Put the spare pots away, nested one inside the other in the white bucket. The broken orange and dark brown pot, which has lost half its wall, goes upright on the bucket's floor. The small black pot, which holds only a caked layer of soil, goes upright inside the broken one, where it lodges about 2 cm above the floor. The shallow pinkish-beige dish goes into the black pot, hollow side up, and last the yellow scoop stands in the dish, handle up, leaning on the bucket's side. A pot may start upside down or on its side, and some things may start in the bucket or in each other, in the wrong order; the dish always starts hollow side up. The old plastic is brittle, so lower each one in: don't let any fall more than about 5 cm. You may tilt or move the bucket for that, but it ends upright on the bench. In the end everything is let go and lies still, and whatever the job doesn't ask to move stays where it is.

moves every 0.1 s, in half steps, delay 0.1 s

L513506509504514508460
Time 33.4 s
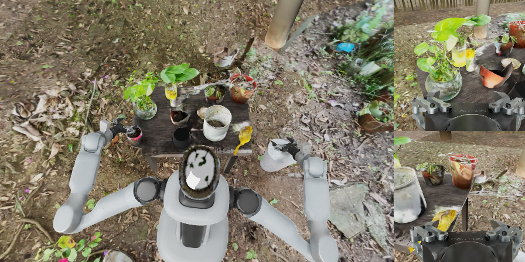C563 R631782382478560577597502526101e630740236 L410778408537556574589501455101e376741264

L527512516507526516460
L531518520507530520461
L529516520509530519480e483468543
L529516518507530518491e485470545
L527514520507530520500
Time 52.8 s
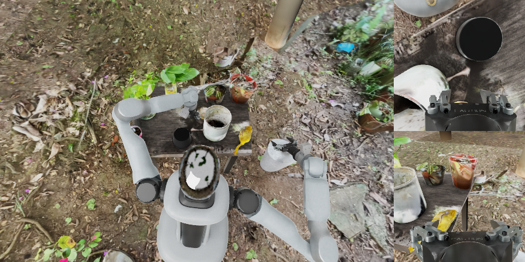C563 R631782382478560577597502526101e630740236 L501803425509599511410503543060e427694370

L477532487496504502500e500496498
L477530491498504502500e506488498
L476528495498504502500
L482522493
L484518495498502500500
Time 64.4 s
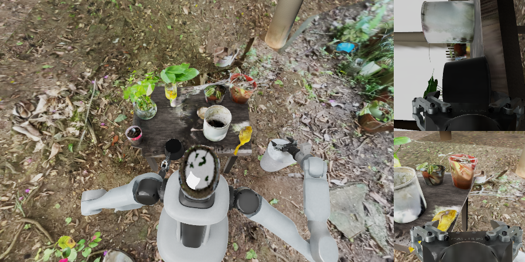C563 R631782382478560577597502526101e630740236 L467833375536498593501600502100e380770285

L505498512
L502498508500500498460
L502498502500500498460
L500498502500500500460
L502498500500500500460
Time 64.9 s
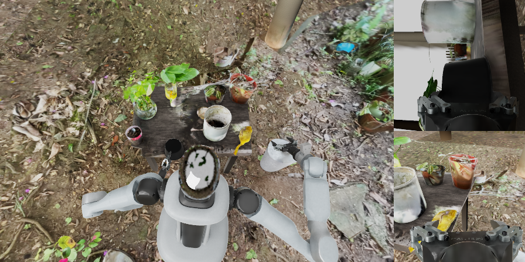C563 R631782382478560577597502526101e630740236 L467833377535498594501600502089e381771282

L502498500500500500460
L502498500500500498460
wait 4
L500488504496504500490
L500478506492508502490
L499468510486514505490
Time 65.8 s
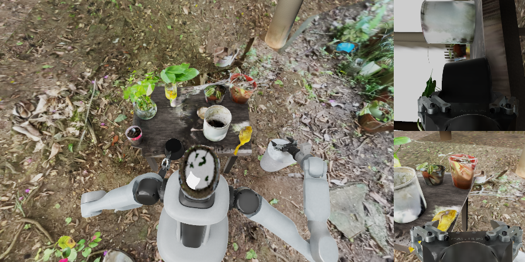C563 R631782382478560577597502526101e630740236 L467832377538501593501600498089e378765285

L501464514484518505490
L503458522480522507490e463400546
L504460526476524507490e469384556
L506454528476526507490
L506458528476528507490
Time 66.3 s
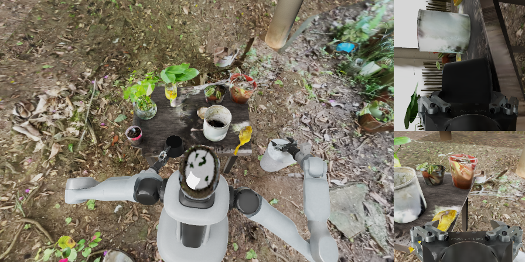C563 R631782382478560577597502526101e630740236 L467826381552522582493597479089e371743296

L506458530476528507490
L504464530477526509490
L506468528476516505490
L505474524472506504490
L507478518470496502490
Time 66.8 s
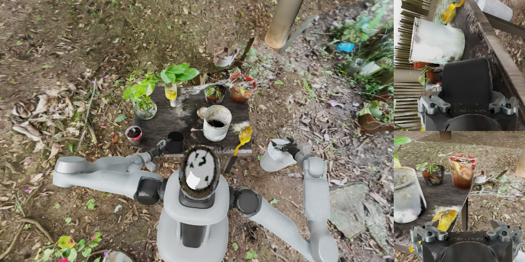C563 R631782382478560577597502526101e630740236 L467818387565544562482588456089e371716309

L507478516470488500490
L511482509468486498490e511466509
L511482511468488498490e508474507
L507488510484494499490
L502490508
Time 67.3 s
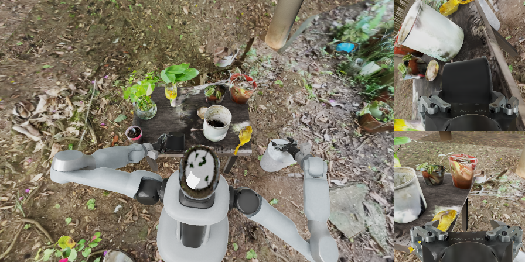C563 R631782382478560577597502526101e630740236 L469815390559560553489572431089e373707311

hold
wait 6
L502496506484494499490
L505494510470486500490
L507484520470486498490
L507486516468486498490
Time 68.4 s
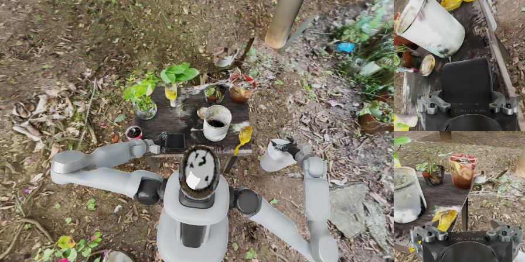C563 R631782382478560577597502526101e630740236 L470813391556569546495557418089e373709311

L501490520468484498490
L503488522468484498490
L499490522468484498490e524452561
L499492522470486500490
L495500514476478495490
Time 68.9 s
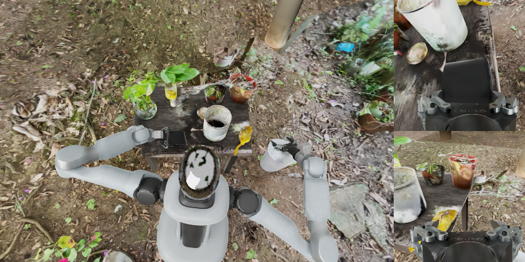C563 R631782382478560577597502526101e630740236 L471811394552580531508531405089e374710317

L497500510481470491490
L498504504481468489490
L500502504481470489490
L500502504481470491490
L498502506481470491490
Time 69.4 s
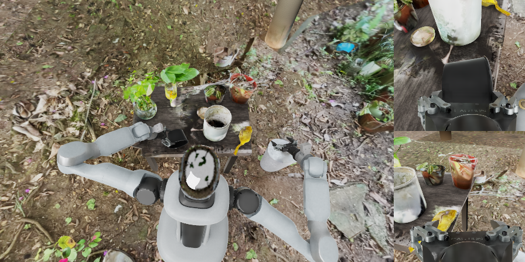C563 R631782382478560577597502526101e630740236 L471812396550581529536511407089e375709321

L500502504481470489490
L498504504481468489490
L498504502481468489490e502494504
L498504502481470489490e504488506
L498504502481470491490
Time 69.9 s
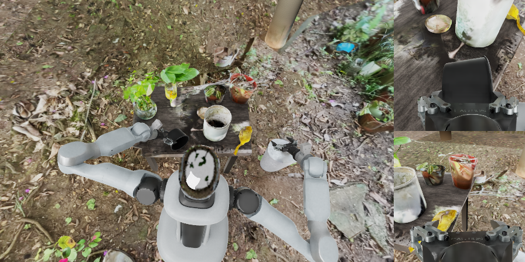C563 R631782382478560577597502526101e630740236 L471813396550582529561490421089e375710321

L496504502481468491490
L498502500483470487490
L500502498483472485490e498498494
L498504496485472479490e493508480
L494504498491474477490
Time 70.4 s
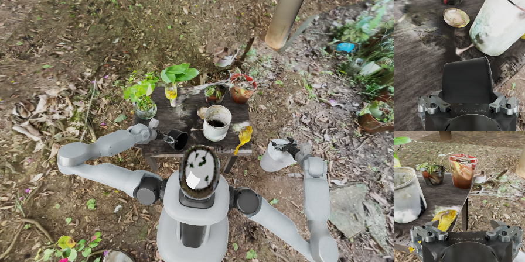C563 R631782382478560577597502526101e630740236 L471814396552581529578470445089e374712319

L492508496490472475490
L494504496490472473490
L496504496490472473490
L496506494488472475490e493610416
L498502494490472473490
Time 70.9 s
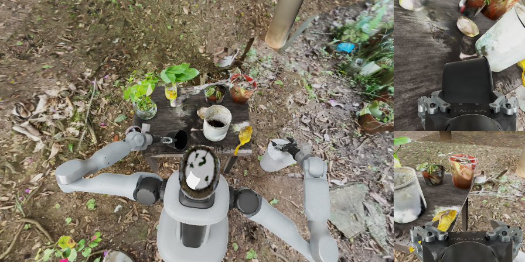C563 R631782382478560577597502526101e630740236 L468816395561570537579446471089e370731302

L502500492490472471490
L500500492490472473490e507528449
L500498494490474475490e504504464
L502500492490476475490
L500500494492472472490
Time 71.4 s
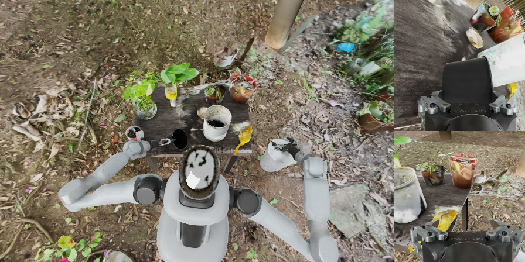C563 R631782382478560577597502526101e630740236 L468817393566560546570428494089e371745286

L500502492490472473490
L501500490490474473490e510512461
L501502490490474475490e512508463
L503502488490474475490
L503506484500474474490
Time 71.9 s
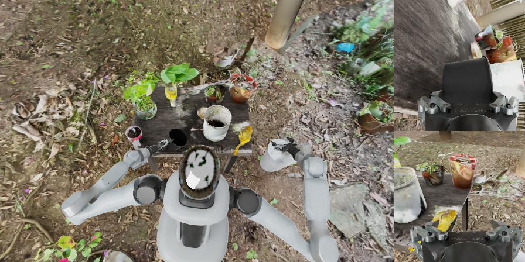C563 R631782382478560577597502526101e630740236 L467818391565548559547414518089e376753272

L501512478509472475490
L500520470511472475490
L502518470515474477490
L498524472517472477490
L498526474517472477490
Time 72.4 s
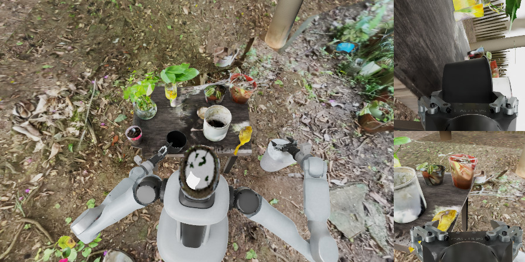C563 R631782382478560577597502526101e630740236 L467822384555526579523404515089e387763255

L499520484507484488490
L499516486507486490490
L497510488511482487490
L501520482507484486490
L497508490506490492490
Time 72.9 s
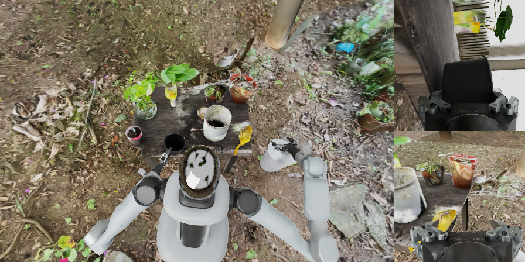C563 R631782382478560577597502526101e630740236 L467826380545513589509401510089e399771245

L500508492506490494490
L500506492509488491490
L501512488507488490490
L499512488507488492490
L501508490508490494490
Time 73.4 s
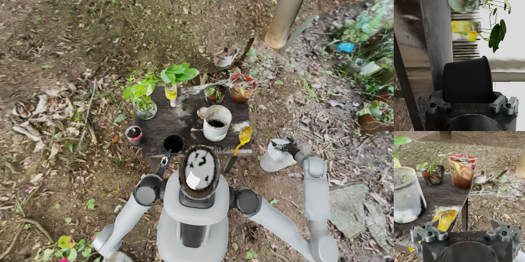C563 R631782382478560577597502526101e630740236 L466828378536504593502400504089e407776241

L500504494504494496490
hold
hold
hold
L500504500
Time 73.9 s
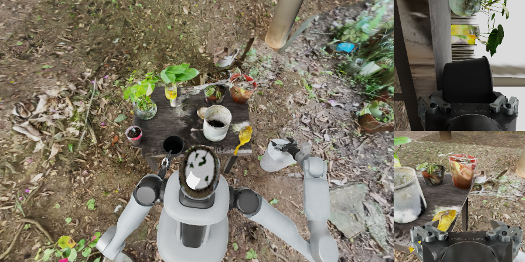C563 R631782382478560577597502526101e630740236 L467829377534503594500400503089e410778240

L500512500
L500514500
L502510500
L502508500
L502508498
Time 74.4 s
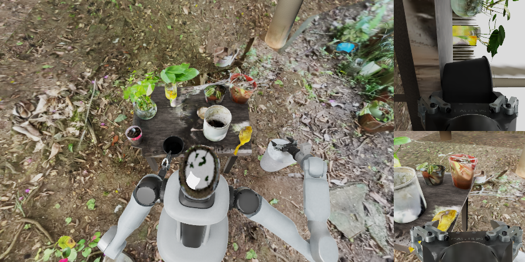C563 R631782382478560577597502526101e630740236 L466832377534502594500400503089e411779240

L502506498500502500514
L502502500500502500514
L502500500500500500511
hold
hold
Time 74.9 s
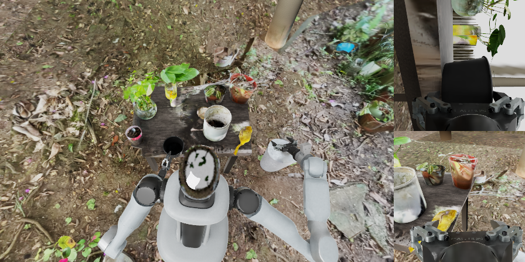C563 R631782382478560577597502526101e630740236 L466832377534502594500400502101e410778240

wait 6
L490500473
L479500445
L477470445496506502480
L481434459492512504480
L495398486490516507485
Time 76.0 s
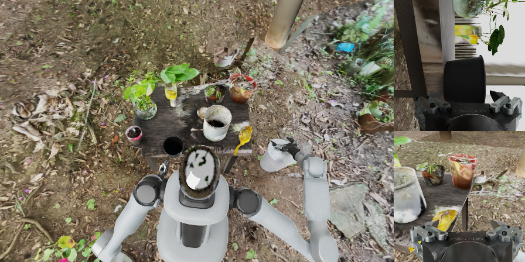C563 R631782382478560577597502526101e630740236 L462828366537507593502400507085e405766237

L504384504488520507495e438390502
L517378523488524507500
L526390534485524509500
L537430550485518511500
L544468559487512515500
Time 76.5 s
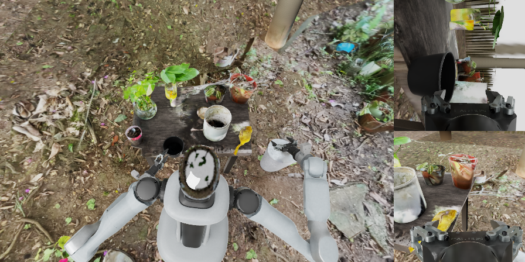C563 R631782382478560577597502526101e630740236 L465806371551523583511403521081e391746241

L540486558489508515500
L541494556489506511500
L544506557489506511500
L544510557489506511500
L526504534492504506500
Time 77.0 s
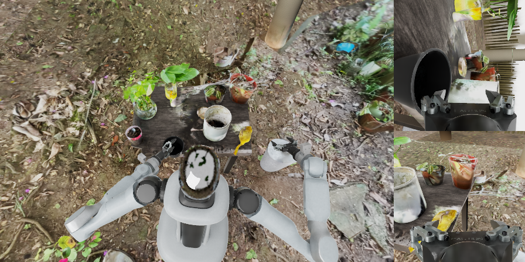C563 R631782382478560577597502526101e630740236 L476806388551541575525409533081e380757264

L522508535493504508500
L531518550487504511500
L536514560487504513500e506566606
L520512537493502508500e512546557
L522510537492502506500
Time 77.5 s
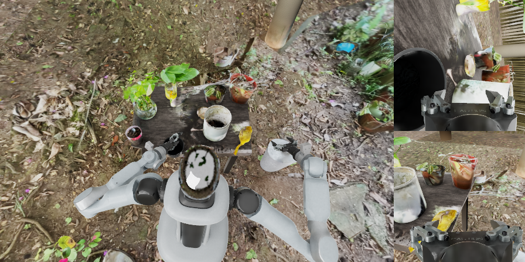C563 R631782382478560577597502526101e630740236 L483808397550552570533414540081e379768285

L531518550487504511500
L536514564487504511500
L522512539492502506500
L520512539492502506500
L529518550487504511500
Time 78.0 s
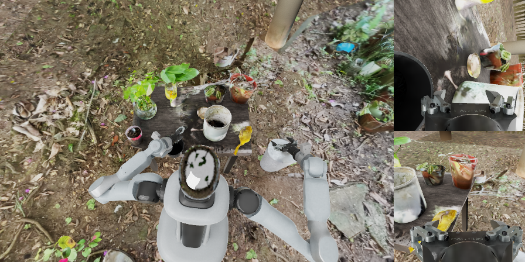C563 R631782382478560577597502526101e630740236 L491812409547563562542423548081e388782305

L534514564487504511500
L520512539492502506500
L521512541492500506500
L529518552487502511500
L536516564487504513500
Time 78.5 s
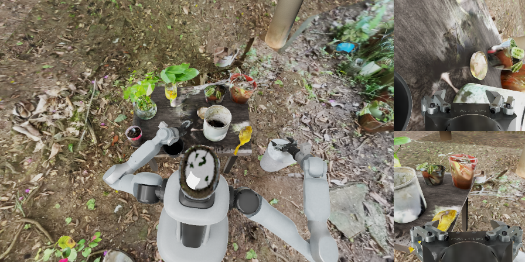C563 R631782382478560577597502526101e630740236 L498814420543572554548430553081e399789322

L519514541491502509500
L519514541490502507500
L527518552487504511500
L536518562485502513500
L518516539490500507500
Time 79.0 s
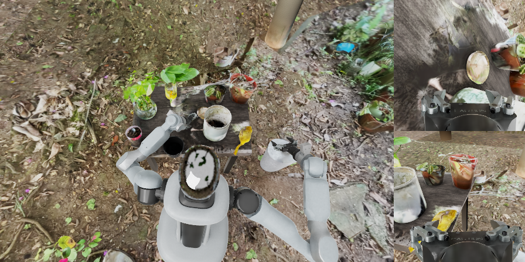C563 R631782382478560577597502526101e630740236 L506817432538581545557441558081e413789341

L518516539490502507500e527472552
L527518552487504511500e543458574
L532516566487502513500
L516520539491500509500
L516518537489500509500
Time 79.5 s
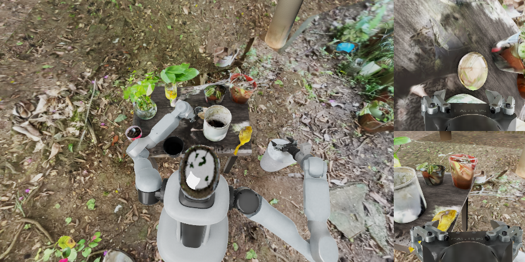C563 R631782382478560577597502526101e630740236 L514820444533587536563452561081e426782358

L525518551487502511500e556446563
L532514558487504511500e562434566
L509518542491500511500
L508516534491498509500
L512514531490502507500
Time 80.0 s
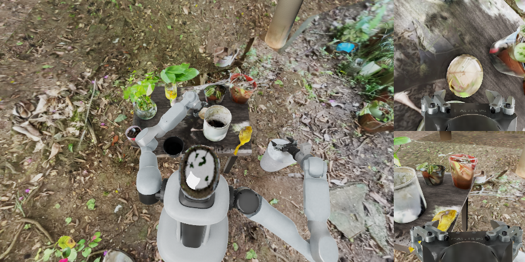C563 R631782382478560577597502526101e630740236 L521824455526593526568463564081e439771369

L514508531492500504500e534452530
L506512526494498504500e524454527
L499508524496500506500
L503506516
L503504516496500502500
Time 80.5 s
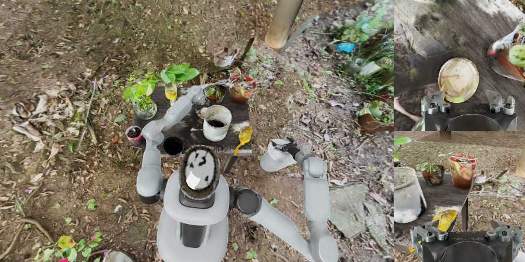C563 R631782382478560577597502526101e630740236 L525826461522595521570469564081e448763375

L503504516
L505504514496500502500
L505504514496500504500e525474511
L503502510e513478509
L494500508
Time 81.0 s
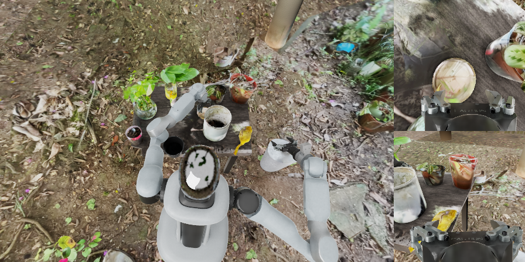C563 R631782382478560577597502526101e630740236 L527826464520596518572473564081e455759377

L494502502
L496500502
L498500502
L498498502
hold
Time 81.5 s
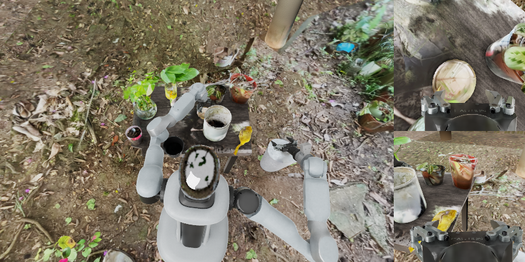C563 R631782382478560577597502526101e630740236 L526827464520596518571473565081e455758378

L498528508
L499558514
L494560506
L490546501
L492536500
L490532493
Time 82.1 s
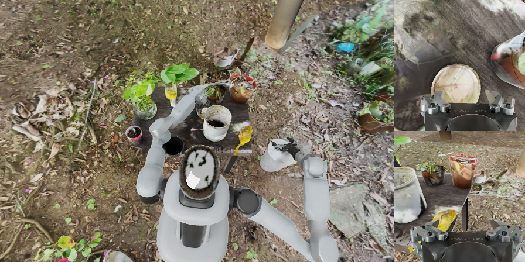C563 R631782382478560577597502526101e630740236 L525838466520596518571473565081e457760377

L485522487
L481508483498500502500
L479504479496500504500
L476504475494500508500
L470506470491500511500
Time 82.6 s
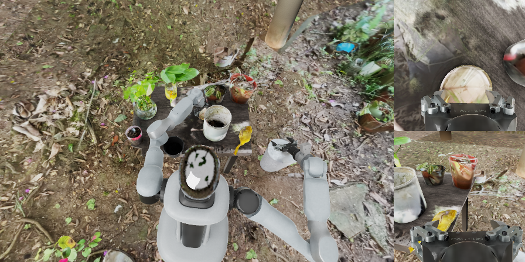C563 R631782382478560577597502526101e630740236 L521841462517597516572476566081e454763376

L468506468489500513500
L464508470487500515500
L466508472489500513500
L472506476491500511500
L477506479493500508500
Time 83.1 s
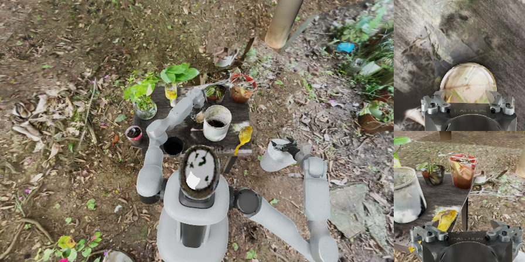C563 R631782382478560577597502526101e630740236 L512843454506600506574492567081e453762376

L487504489494500504500
L489502491496500504500
L485504489496500506500
L487504489496500506500
L485504489494500506500
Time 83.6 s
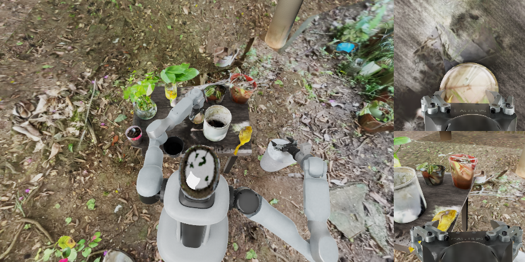C563 R631782382478560577597502526101e630740236 L509843451501600502574498567081e453762376

L487504489494500504500
L487504489496500504500
L490502493
L494502496
L498502496e498492504
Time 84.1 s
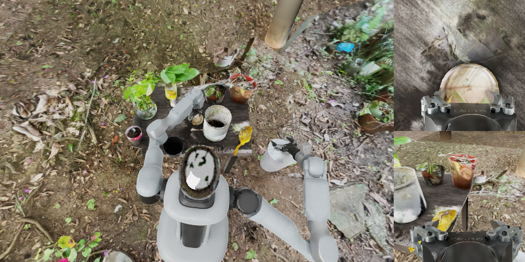C563 R631782382478560577597502526101e630740236 L507844449499600500574501567081e453762376

L498502496e500492504
hold
hold
hold
hold
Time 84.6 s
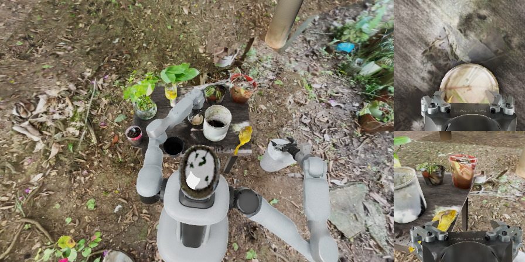C563 R631782382478560577597502526101e630740236 L507844449498600500574502567081e453761376

L502506504
L504508508
L505512510
L505512510
L502516506500500500514
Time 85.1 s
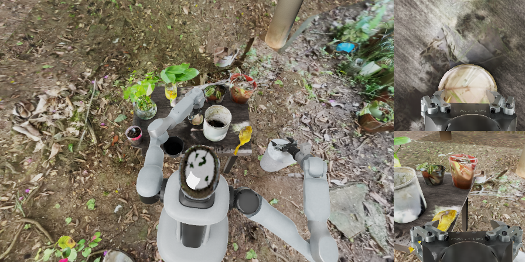C563 R631782382478560577597502526101e630740236 L507844451498600499574502567082e455760377

L502520502500500500514
L498516498500500500515
L498514498500498500510
L500512498500500500507
L500512498500500500507
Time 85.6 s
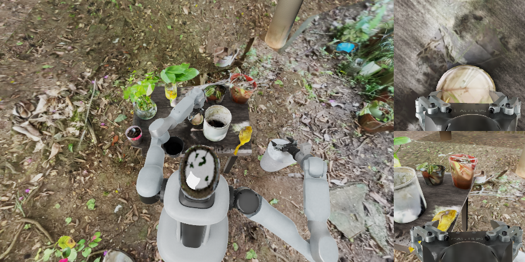C563 R631782382478560577597502526101e630740236 L508845451498600499574502567093e457760377

L500512498498500500507
L500512496498500500507
L500512496500498500507
L500512496500498500507
L500512496500500500507
L500512496500500500507
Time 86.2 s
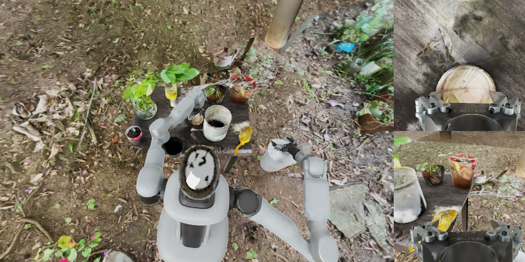C563 R631782382478560577597502526101e630740236 L508845451498600499574502567093e457760377

L500512496500500500507
L500512496498500500507
L500512496498500500507
L498512496500500500507
L500512496500500500507
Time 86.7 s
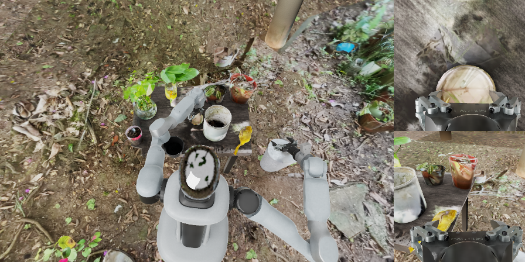C563 R631782382478560577597502526101e630740236 L508845451498600499574502567093e457760377

L500512496500500500507
L500512496498500500507
L500512496498500500507
L498512496500500500507
L498512496500500500507
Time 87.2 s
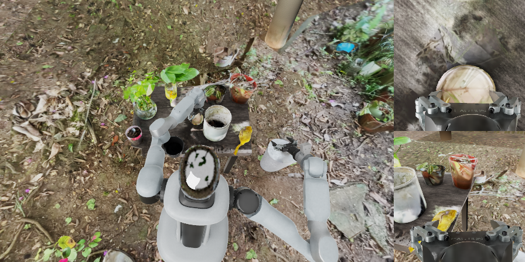C563 R631782382478560577597502526101e630740236 L508845451498600499574502567093e457760377

L500506496500500500507
L500502496498500500507
L500498496498500500507
L498494496498500500507
L498488492500500500507
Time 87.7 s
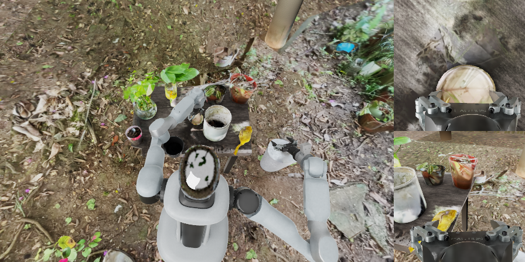C563 R631782382478560577597502526101e630740236 L508845451498600499574502567093e455760377

L496480492502500498507
L484456463504500496507
L470436436506500494507
L465428426507504492507
L467426424510506493507
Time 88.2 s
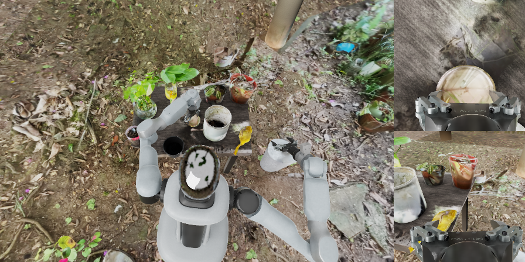C563 R631782382478560577597502526101e630740236 L500834440501600501572498569093e434758374

L467430420508506494507
L465434418507506492507
L467452426506504494507
L472466434504504496507
L476472435504502498507
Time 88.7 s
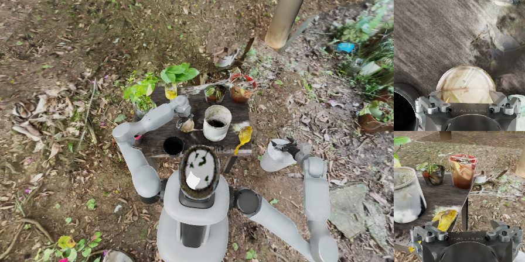C563 R631782382478560577597502526101e630740236 L490821423506600506573491568093e411752366

L486482463502502498507
L486488461500504498507
L473490448500500500507
L468488438502500500507
L483492459502502500507
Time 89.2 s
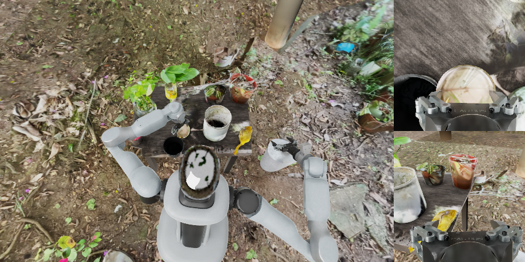C563 R631782382478560577597502526101e630740236 L483818410507600507573490568093e399749358

L483496459500502500507
L475496447500502498507
L470496442500502498507
L484494461502500500507
L488494469502500500507
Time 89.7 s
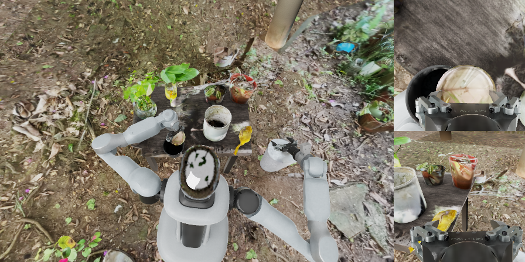C563 R631782382478560577597502526101e630740236 L476818398507600507573491567093e390748349

L486496469500502498507
L486498471500502498507
L493496478502500500507
L495496482502500500507
L495496486500502498507
